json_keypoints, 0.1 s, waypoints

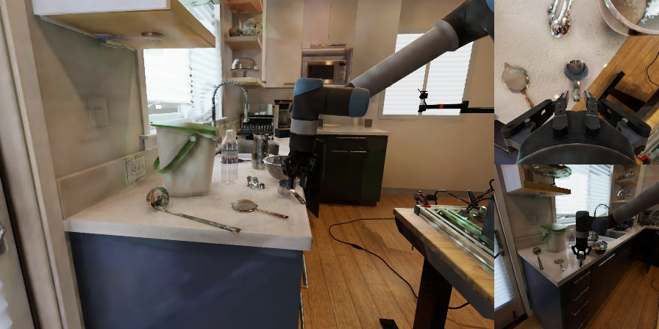R 686 40 59, 5 -7 -100, -80 -60 0, 34. Camera 737 807 294, 13 -96 -23, -99 -14 0
{"arm": {"points": [679.8, 48.3, 179.1, 707.2, 56.5, 59.5, 664.2, 24.1, 59.5]}}

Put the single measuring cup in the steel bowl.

{"arm": {"points": [680.6, 47.7, 165.3, 708.1, 55.6, 45.7, 664.9, 23.1, 45.9]}}
